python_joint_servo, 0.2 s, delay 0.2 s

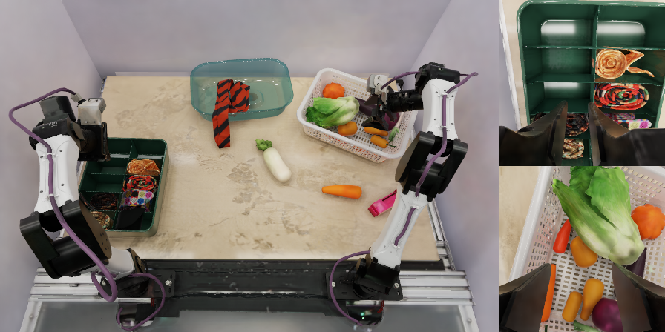R joints -19 129 125 -81 -53 -101, 472 -343 172, 29 74 -61, 96 -20 22, 68. L joints 23 83 72 -49 11 19, 314 412 178, 51 0 -86, 0 -100 0, 24. Camera -154 6 977, 48 0 -88, 1 -100 0
right.servo_j([-0.328, 2.258, 2.174, -1.410, -0.923, -1.769])
right.gripper.move(0.068)
left.servo_j([0.398, 1.456, 1.253, -0.856, 0.201, 0.340])
left.gripper.move(0.024)

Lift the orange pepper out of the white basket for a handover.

right.servo_j([-0.349, 2.419, 2.321, -1.462, -0.968, -1.816])
right.gripper.move(0.070)
